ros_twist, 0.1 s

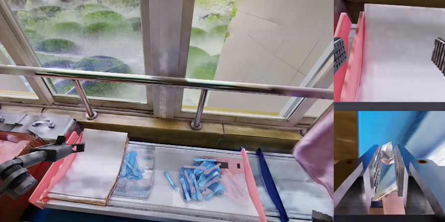R 192 -685 -33, 14 -66 -73, 98 21 -1, 14. L 481 439 161, 72 0 -69, 0 -100 -1, 81. Base. Camera 58 4 808, 72 1 -69, 4 -100 3

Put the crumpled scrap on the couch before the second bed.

right_twist: {linear: {x: -0.003, y: 0.002, z: -0.060}, angular: {x: 0.00, y: 0.00, z: 0.00}}
right_gripper: {position: 0.009}
left_twist: {linear: {x: 0.000, y: 0.000, z: 0.000}, angular: {x: 0.00, y: 0.00, z: 0.00}}
left_gripper: {position: 0.081}
cmd_vel: {linear: {x: 0.000, y: 0.000}, angular: {z: 0.00}}
